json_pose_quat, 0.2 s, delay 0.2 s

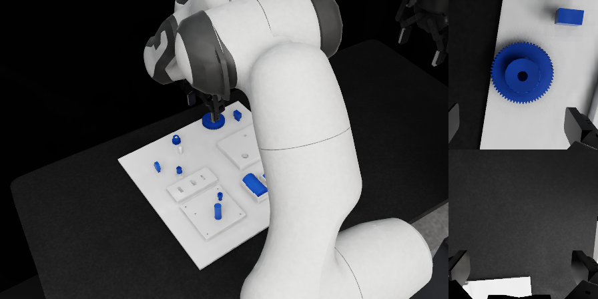R 331 -256 307, 0 1 -100, -100 0 0, 85. L 653 102 61, 2 -3 -100, -97 -22 -1, 85. Camera -178 507 884, 60 -34 -73, -51 -86 -2
{"right": {"position": [0.331, -0.256, 0.307], "rotation": [0.004, -0.707, 0.708, 0.003], "gripper": 0.085}, "left": {"position": [0.653, 0.102, 0.061], "rotation": [0.008, 0.782, -0.623, 0.017], "gripper": 0.085}}

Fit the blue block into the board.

{"left": {"position": [0.653, 0.082, 0.050], "rotation": [0.001, 0.748, -0.663, 0.002]}}
